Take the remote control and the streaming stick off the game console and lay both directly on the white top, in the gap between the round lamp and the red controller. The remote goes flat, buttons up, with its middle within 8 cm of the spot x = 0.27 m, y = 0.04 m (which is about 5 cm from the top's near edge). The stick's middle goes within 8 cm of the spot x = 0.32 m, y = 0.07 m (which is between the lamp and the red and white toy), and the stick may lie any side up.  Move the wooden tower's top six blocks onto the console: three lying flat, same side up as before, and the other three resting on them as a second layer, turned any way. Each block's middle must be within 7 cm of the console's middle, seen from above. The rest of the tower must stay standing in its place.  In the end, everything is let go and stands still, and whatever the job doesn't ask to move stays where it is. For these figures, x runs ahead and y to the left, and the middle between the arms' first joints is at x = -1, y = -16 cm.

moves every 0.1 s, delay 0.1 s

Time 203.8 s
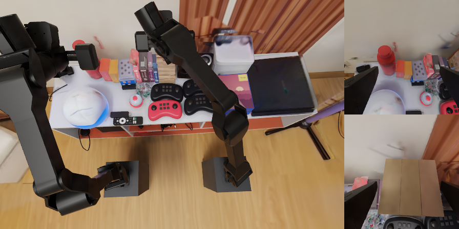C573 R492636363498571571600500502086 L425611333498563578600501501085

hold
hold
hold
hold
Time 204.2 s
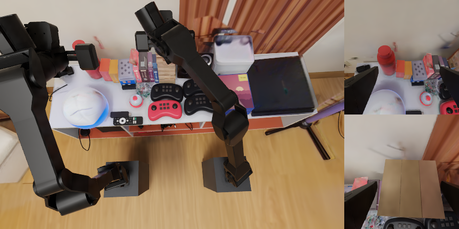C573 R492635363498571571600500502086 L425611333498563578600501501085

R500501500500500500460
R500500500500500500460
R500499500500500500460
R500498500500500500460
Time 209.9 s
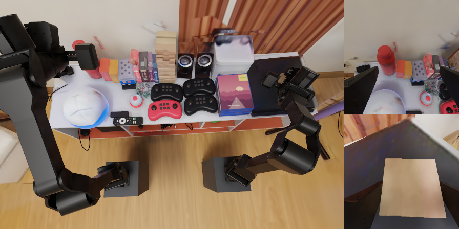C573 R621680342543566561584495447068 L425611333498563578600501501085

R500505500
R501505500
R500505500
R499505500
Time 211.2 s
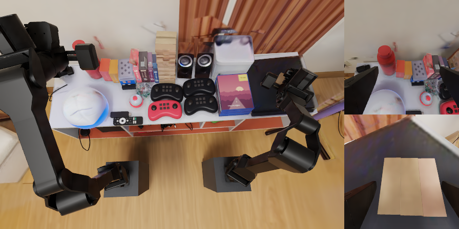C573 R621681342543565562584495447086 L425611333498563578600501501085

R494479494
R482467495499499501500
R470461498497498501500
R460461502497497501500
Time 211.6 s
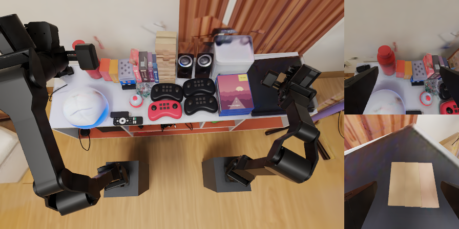C573 R614670341541567561586494449086 L425611333498563578600501501085

R455465505498497501500
R452468506497497502500
R451467507497498502500
R452467506497498501500
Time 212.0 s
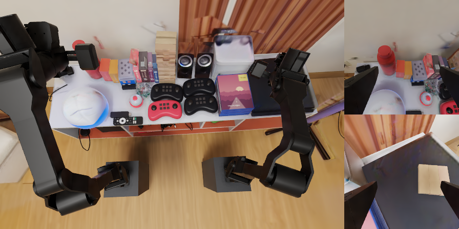C573 R595657343537571559588494453086 L425611333498563578600501501085

R451466506498497501500
R452466506498497502500
R452467507497497502500
R452469506497498502500
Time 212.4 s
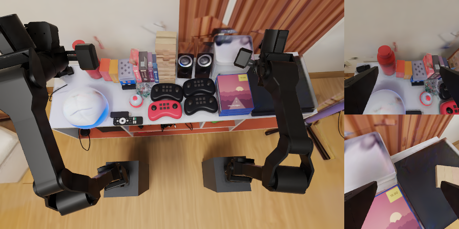C573 R576644346533574558590494457086 L425611333498563578600501501085

R452468506497498501500
R451468506497497501500
R451468506497497502500
R472480504
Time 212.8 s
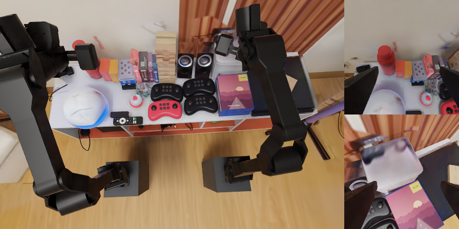C573 R556631349530578556592493461086 L425611333498563578600501501085

R492493501
hold
hold
hold
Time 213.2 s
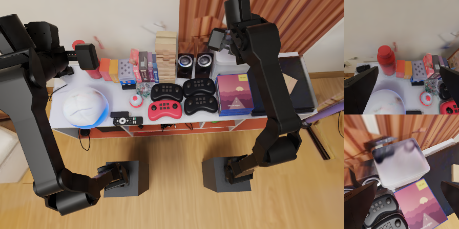C573 R554630349529578555592493460086 L425611333498563578600501501085

hold
R488499506501498500500
R455498518502491501500
R415499528504482502500
R383503526505476503500
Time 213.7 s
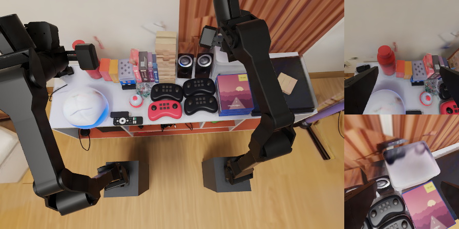C573 R537630356522577560596495472086 L425611333498563578600501501085

R373507514505476504500
R385508500503479504500
R423507495502486503500
R469502497501494501500
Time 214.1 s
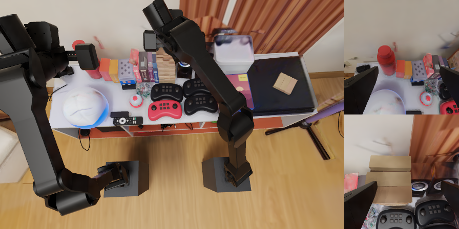C573 R493634358500574567600500501086 L425611333498563578600501501085

R495501500
hold
hold
hold
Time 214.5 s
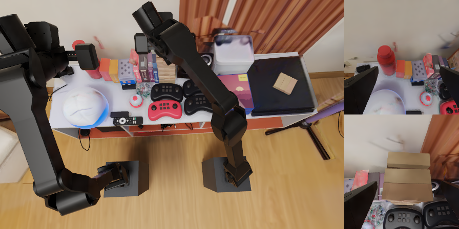C573 R492634358499574567600500501086 L425611333498563578600501501085

hold
R500501501
R499503502
R499504503500501500500
R499504503
R499502502
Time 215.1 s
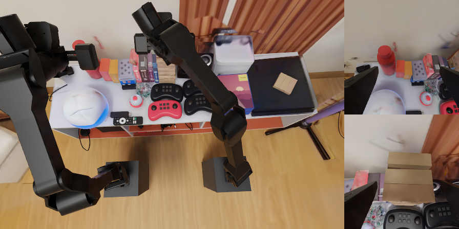C573 R491635359500574567600500501086 L425611333498563578600501501085

R499503502
R500504502
R500505502
R500505503
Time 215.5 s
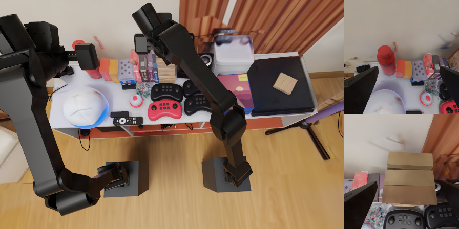C573 R491637360500574567600500500086 L425611333498563578600501501085

R500504502
R500502502
R500504502
R500503502
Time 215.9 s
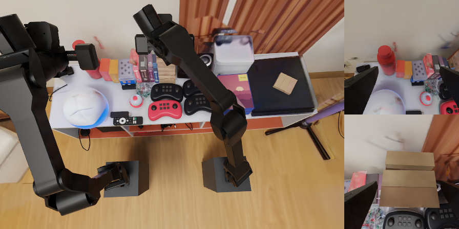C573 R491638361500574567600500500086 L425611333498563578600501501085

R499504502
R500502502
hold
hold
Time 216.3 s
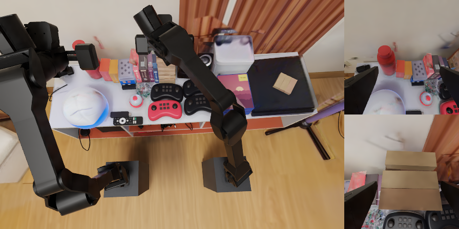C573 R491639361500574567600500500086 L425611333498563578600501501085

hold
hold
R500500500500500500460
R500501500500500499460
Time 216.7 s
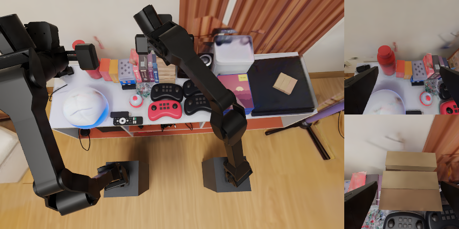C573 R491639361500574567600500500073 L425611333498563578600501501085

R500500500500500500460
R500499500500500500460
R502479496504499501460
R504458493507498503460
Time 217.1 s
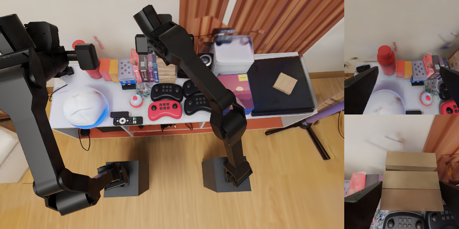C573 R492637361500574568600500501070 L425611333498563578600501501085

R513454491507495503490
R521459490506492503490
R530469489505491502490
R535473488505492502490
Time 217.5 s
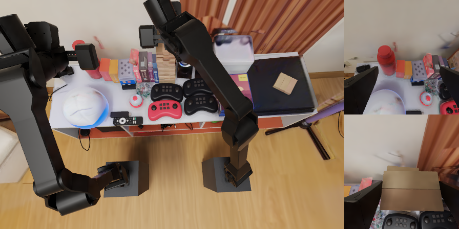C573 R499620357489567574599504511070 L425611333498563578600501501085

R538472487505492503490
R538472487505491503490
R538473487505491502490
R538473487505491502490
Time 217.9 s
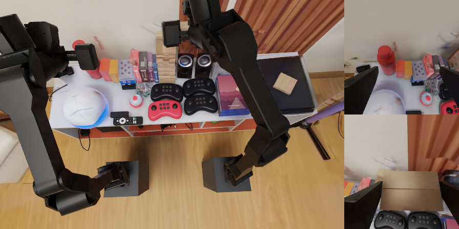C573 R514609353478561576597508522070 L425611333498563578600501501085

R522484492503495501490
R507495497
R499500499
hold
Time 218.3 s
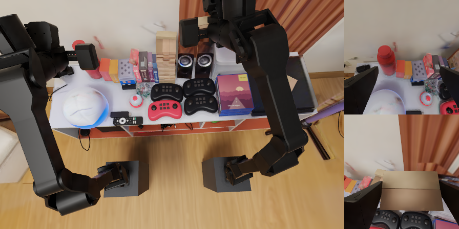C573 R520604350474558577596508527070 L425611333498563578600501501085

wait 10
R504504504
R516513514499504499490
R534524527498510498490
R553537536498514497490
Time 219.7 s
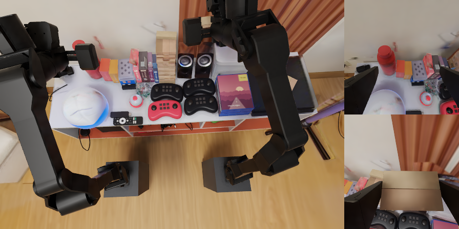C573 R526608355479559578598508521070 L425611333498563578600501501085

R572549539497518496490
R588558535497520496490
R601564525496522496490
R610569511495523496490
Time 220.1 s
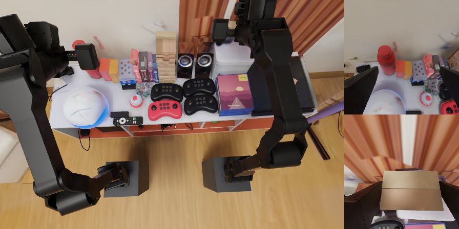C573 R561631368504563577600503493070 L425611333498563578600501501085

R612570495495523497490
R607569479495523498490
R597565467495522498490
R581558460495519498490
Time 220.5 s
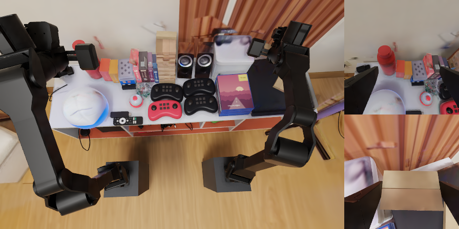C573 R604658361529568567592498462070 L425611333498563578600501501085

R564547459496515499490
R545535465498511500490
R526521478499507500490
R509508491
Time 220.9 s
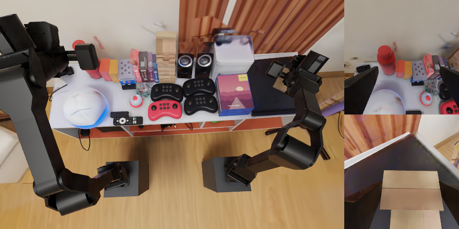C573 R623673347541570558584495446070 L425611333498563578600501501085

R500501498
hold
hold
hold
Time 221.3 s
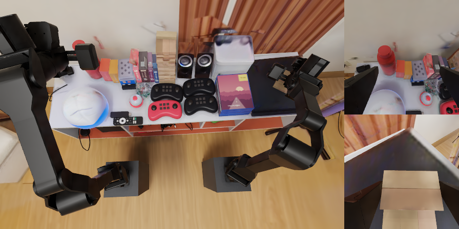C573 R623673346541570558584495446070 L425611333498563578600501501085

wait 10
R500503500
R501504500
R500504501
R500505501499500500490
R500504500
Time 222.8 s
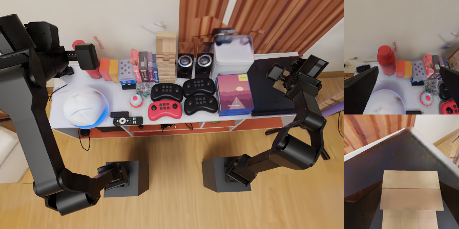C573 R623675346541571558584495446070 L425611333498563578600501501085

R501503500
R501504500
R500504500
R500506499
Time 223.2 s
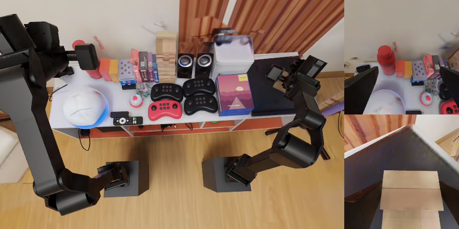C573 R623676347541571558584495447070 L425611333498563578600501501085

R500506500
R500500500
R500500500
hold
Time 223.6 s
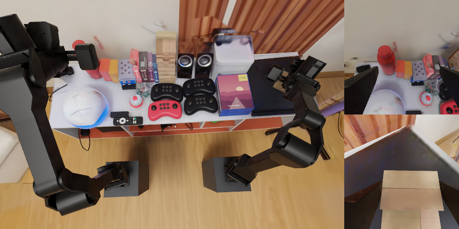C573 R624676347541570558584495446070 L425611333498563578600501501085

hold
hold
R500502500500500500516
R500501500500500500516
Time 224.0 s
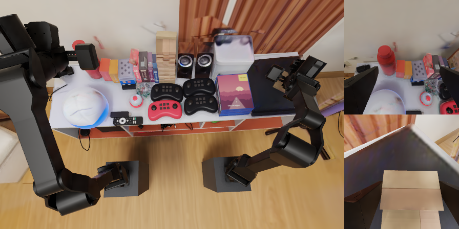C573 R624676347541570558584495446070 L425611333498563578600501501085

R500500500500500500516
hold
R497488497
R494478494
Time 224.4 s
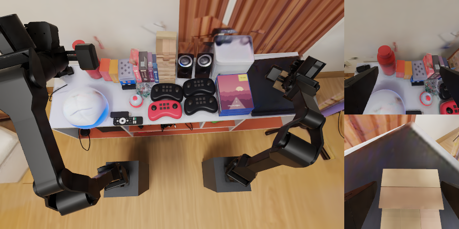C573 R623676346541571557584495446086 L425611333498563578600501501085

R482466496
R471461499500498500500
R460462504
R455466508499498500500
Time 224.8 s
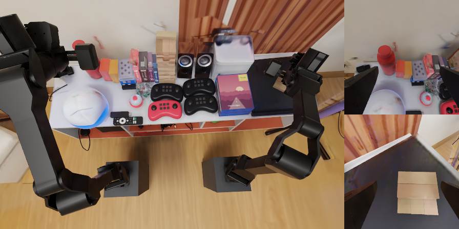C573 R613662346540571558586494449086 L425611333498563578600501501085

R453468509
R453467509500499500500
R452468509500498500500
R452468509500498501500
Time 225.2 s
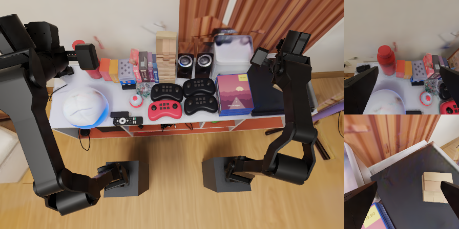C573 R593649350538571559587494451086 L425611333498563578600501501085

R452467509
R452468509499499500500
R453468509499498500500
R452468509
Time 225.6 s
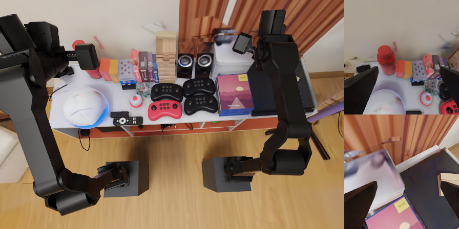C573 R574636355537572559588493453086 L425611333498563578600501501085

R472480506
R492492502
hold
hold
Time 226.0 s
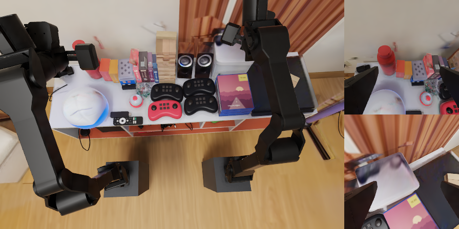C573 R567631356537572558588493453086 L425611333498563578600501501085

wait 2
R491499505500498500500
R468498517501492501500
R435497529503486502500
R406497535504480502500
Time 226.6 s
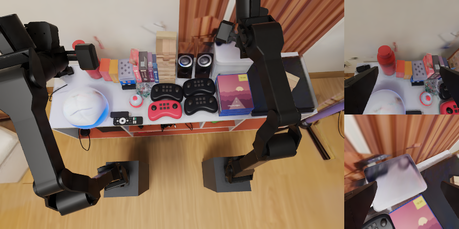C573 R555631363530572563592494462086 L425611333498563578600501501085

R385500531505477503500
R378503519505477503500
R383505506504479504500
R403506496503483504500
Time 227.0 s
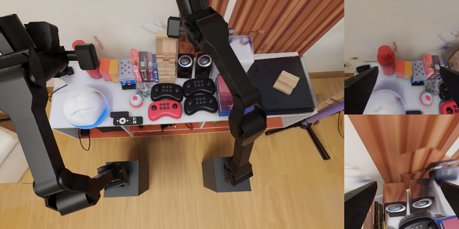C573 R507633372506568573600500493086 L425611333498563578600501501085

R440504494502490502500
R475502496501496501500
R496499500
hold
